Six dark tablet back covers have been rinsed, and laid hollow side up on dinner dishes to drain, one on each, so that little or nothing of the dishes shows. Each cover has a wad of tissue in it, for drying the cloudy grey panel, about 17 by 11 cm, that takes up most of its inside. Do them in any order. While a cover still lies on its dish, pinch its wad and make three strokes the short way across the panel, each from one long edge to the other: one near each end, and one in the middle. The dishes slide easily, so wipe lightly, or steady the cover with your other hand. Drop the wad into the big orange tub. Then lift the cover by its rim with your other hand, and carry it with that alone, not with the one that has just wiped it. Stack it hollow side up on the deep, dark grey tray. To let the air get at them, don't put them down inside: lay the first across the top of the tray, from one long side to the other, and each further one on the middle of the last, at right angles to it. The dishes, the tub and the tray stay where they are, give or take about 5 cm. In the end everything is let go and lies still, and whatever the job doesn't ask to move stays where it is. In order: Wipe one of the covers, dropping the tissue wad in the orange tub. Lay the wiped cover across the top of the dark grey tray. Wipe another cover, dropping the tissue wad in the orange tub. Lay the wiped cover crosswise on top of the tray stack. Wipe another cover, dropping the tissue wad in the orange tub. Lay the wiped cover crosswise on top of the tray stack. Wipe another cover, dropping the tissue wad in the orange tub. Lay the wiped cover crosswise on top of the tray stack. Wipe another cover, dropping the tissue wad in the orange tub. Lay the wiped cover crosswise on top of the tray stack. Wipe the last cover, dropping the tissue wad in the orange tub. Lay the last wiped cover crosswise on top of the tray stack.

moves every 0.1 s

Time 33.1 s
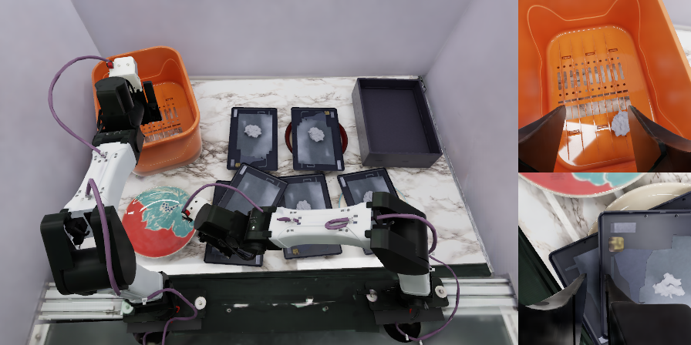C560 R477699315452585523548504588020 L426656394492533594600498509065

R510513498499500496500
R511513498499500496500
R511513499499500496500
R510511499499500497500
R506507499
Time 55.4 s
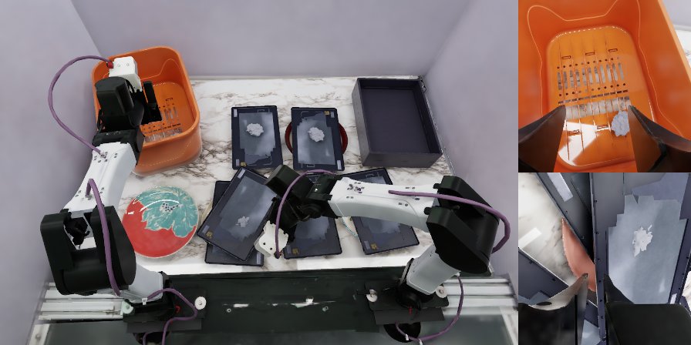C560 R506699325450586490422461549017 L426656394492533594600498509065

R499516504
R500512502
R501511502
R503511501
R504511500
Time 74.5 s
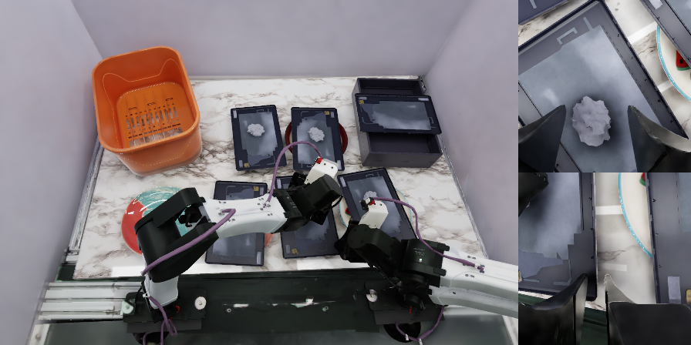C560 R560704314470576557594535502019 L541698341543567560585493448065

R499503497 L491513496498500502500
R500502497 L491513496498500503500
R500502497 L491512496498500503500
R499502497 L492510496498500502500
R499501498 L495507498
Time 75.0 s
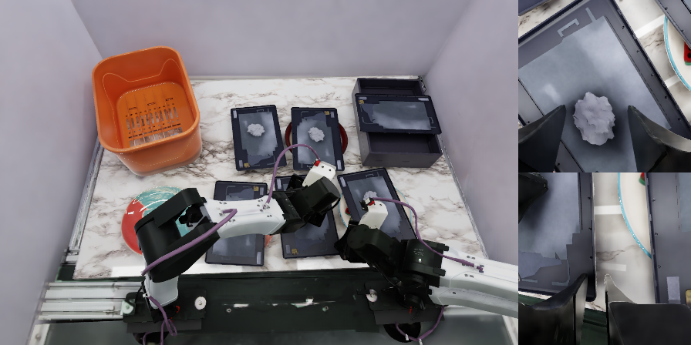C560 R560704314470577557594534503019 L539701340542569559585494448065

R499501498 L497503499
R499501498
R499501498
R500501498
hold
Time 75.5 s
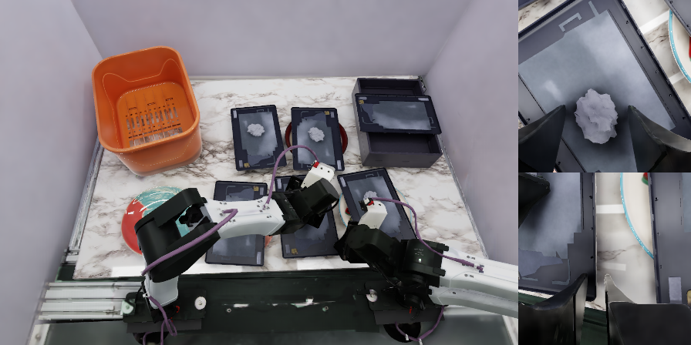C560 R560704314470577557594534504019 L538702340541569559585494448065

hold
R501502499
R501502499
R501502499
hold
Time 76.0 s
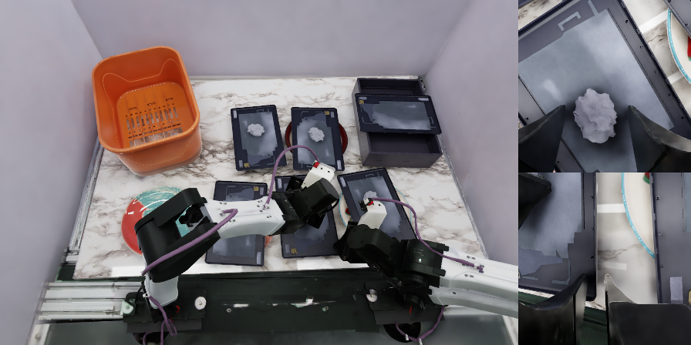C560 R560704314469577556594535504019 L538702340542570559585493447065

R501500500500500500481 L501499500500500500462
R501500500500500500481 L501499500500500500462
R502501500500500499489 L500499500500500500473
L500499501500499500493
L500499501500500500493
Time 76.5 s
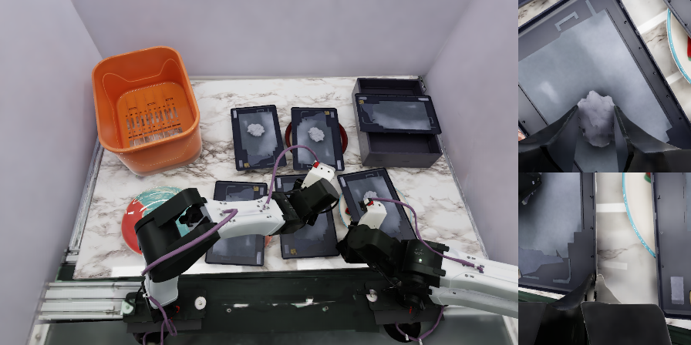C560 R559704314469577556593535504004 L538702339542570558585493448034

L500499500500500500493
R501499500 L500494500
R501499500 L501489500
L503475504503503499490
L507461507505507498490
L515453516511515493490
L522449523516523490504
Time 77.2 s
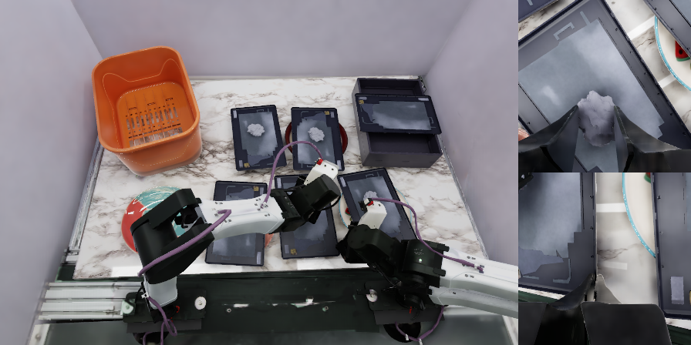C560 R559704314469577556593535504004 L540696340547567557581493442034

L526462531519530486500
L529478534521534484490
R501499501 L528499529520533485490
R501499501 L529512524518532485490
L526516514514525489490
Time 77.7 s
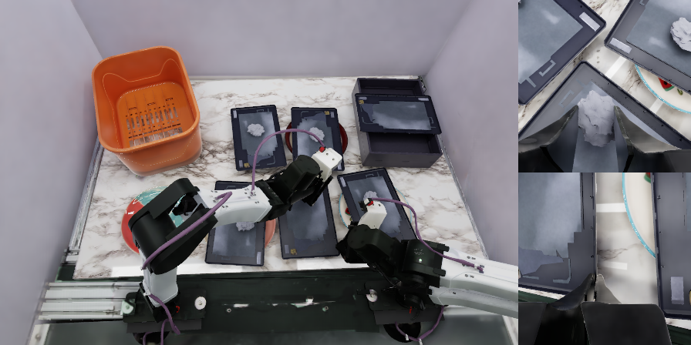C560 R559704314469577556593535504004 L547695352573548549558493419034

L519514506511518492490
L514500502509512493504
L511491502508508494500
L506492502506505496490
L502498501504503498490
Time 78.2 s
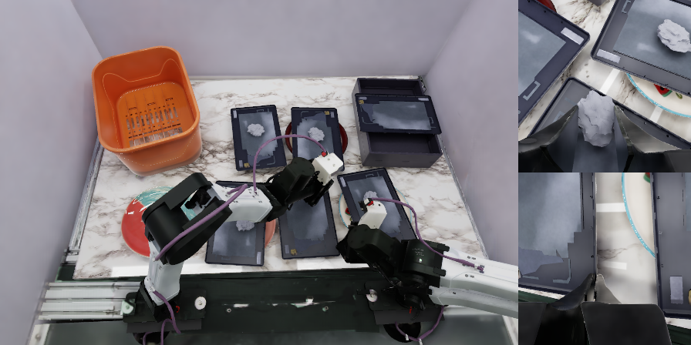C560 R560704314469577556594535504004 L551696352581540543548495413034

L500501501502502499490
L499502501502502500504
L499503501501502500490
L498503501501501501493
L499503500500500501493
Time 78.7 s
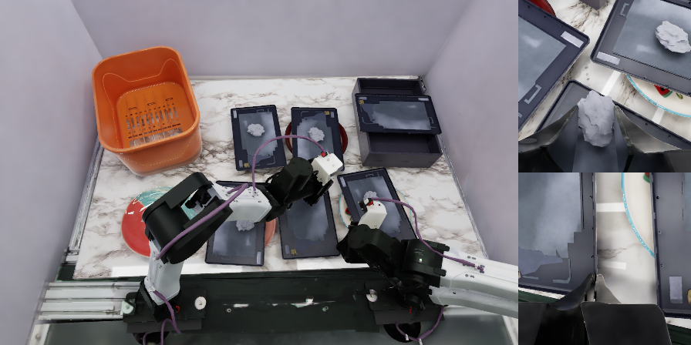C560 R560704314469577556594535504004 L551696352582539542547496412034

L499502500500500501493
hold
hold
L501502500500500499505
L501503501
L501509501501499499500
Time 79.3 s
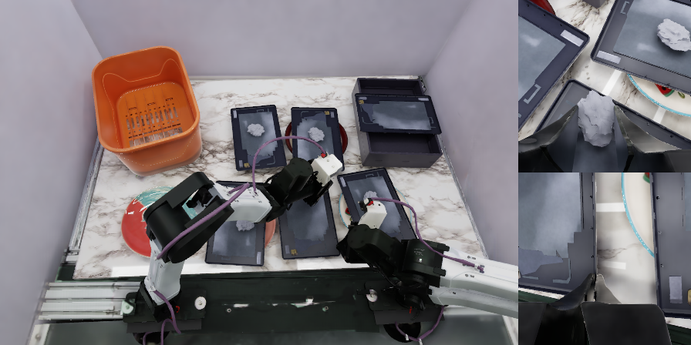C560 R560704314469577556594534504004 L551697352582539542546497412034

L500513500
L499516500
L500516500500500499500
L495510499
L489510497499501501500
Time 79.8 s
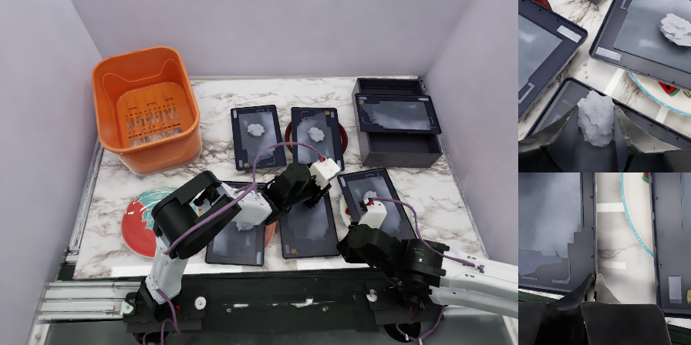C560 R560704314469577556594534504003 L551700352583536542546497411034

L475509495
L463509494498501503500
L449510492497501505500
L440510492496500507500
L441511493496499507500
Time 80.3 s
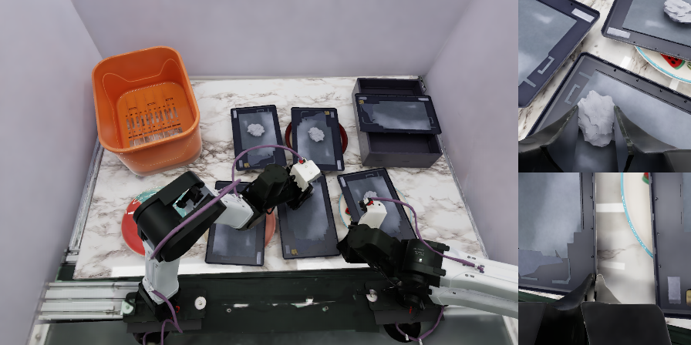C560 R560704314470577556594534505003 L539700351585533540544497410034

L446511493495498507500
L459510493495498508500
L469508492494498508500
L479500492493498508500
L484491493493498507500
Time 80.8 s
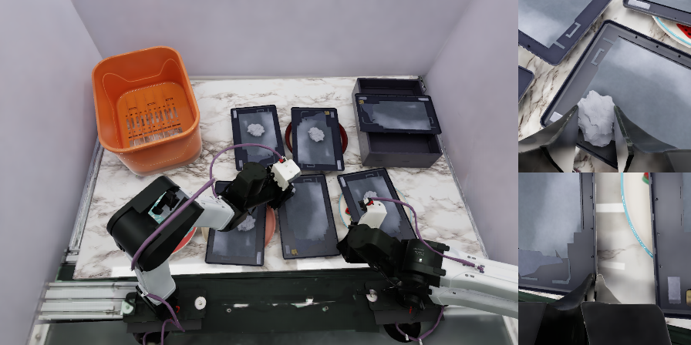C560 R560704314470577556594534505003 L527699351583538542546497411034

L498485491495500505500
L511478491498501502500
L533478487501504500500
L550478483502507498500
L562480477503509497500
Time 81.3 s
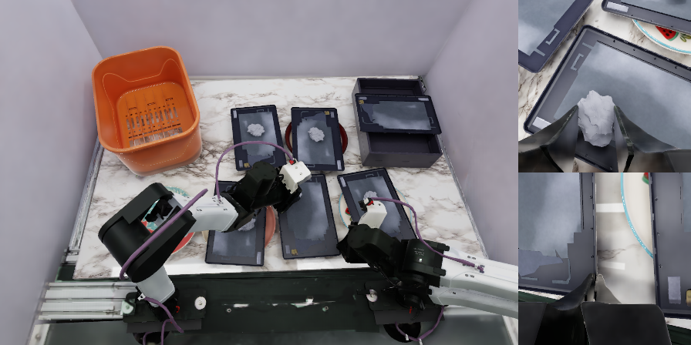C560 R560704314470577556594534505003 L534695345584540536540497409034

L564488477502509497500
L552499481500507498500
L542502487500505498500
L526503496501501497500
L518502502502499496500
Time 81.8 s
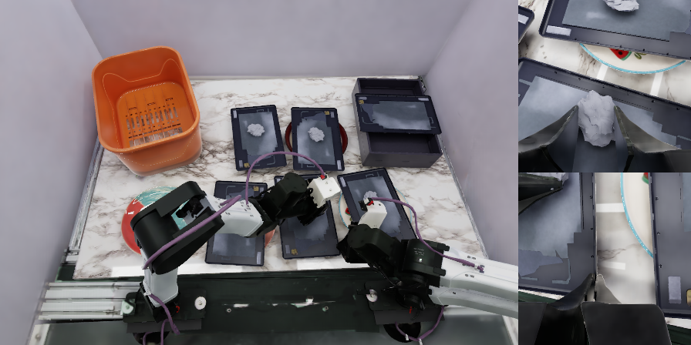C560 R560704314470577556594534504003 L549699337587542525529497404034

L513503503502498495500
L510504503501498496500
L507506501500499497500
L503509498
L491509496
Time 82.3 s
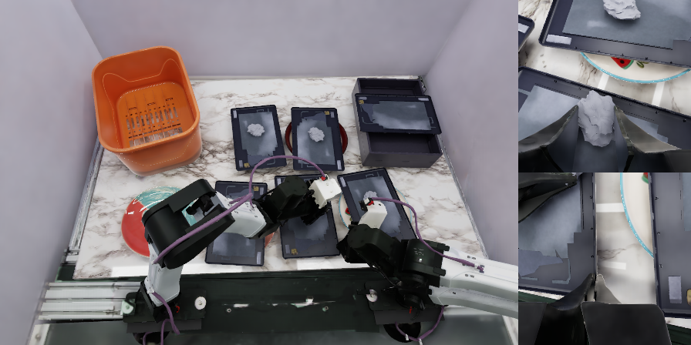C560 R560704314470577556594534504003 L552701338589536527529499404034

L480509493498500502500
L465508491497500503500
L453509489496501505500
L444509490495500506500
L442510492495500506500
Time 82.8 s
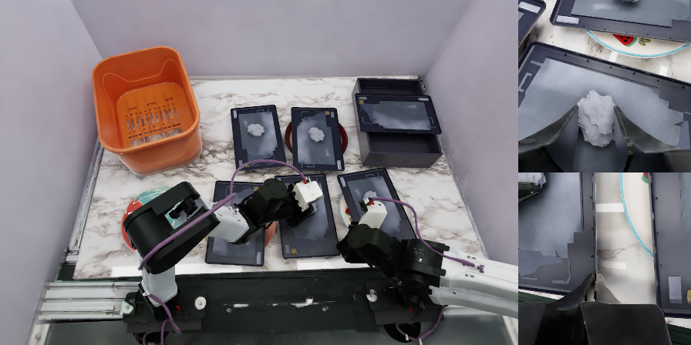C560 R560704314470577556594534504003 L540700336590534527529498404034

L450510492495499507500
L457511492495499507500
L470506492494499508500
L479500491493499508500
L488491493494498507500
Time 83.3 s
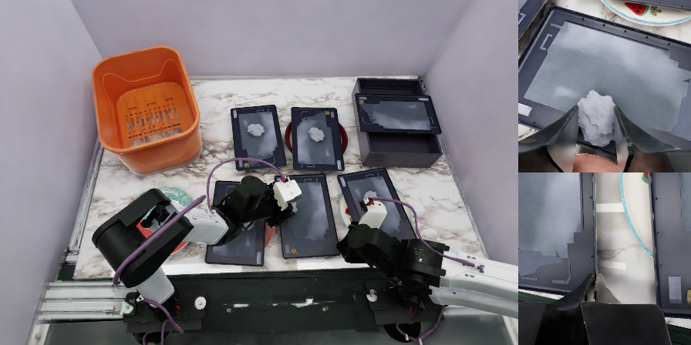C560 R560704314470577556594534504003 L527700335588539527531497405034

L495482495496497505500
L513478495499496502500
L531476494501494499500
L550479486501495497500
L560484480500496497500
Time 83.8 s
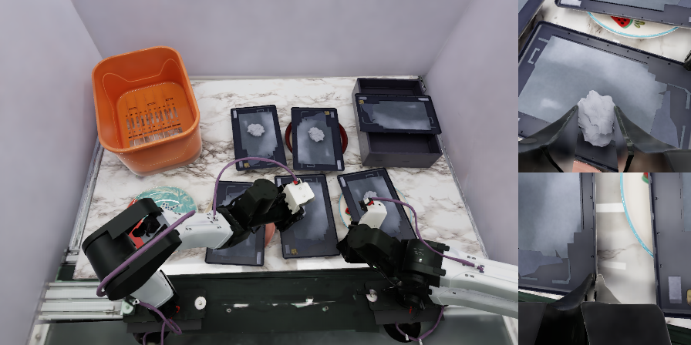C560 R560704314470577556594534504003 L535695330587540527531498405034

L558493481500496497500
L554497483500496497500
L539500490500496496500
L529500496501497495500
L518501503501497494500
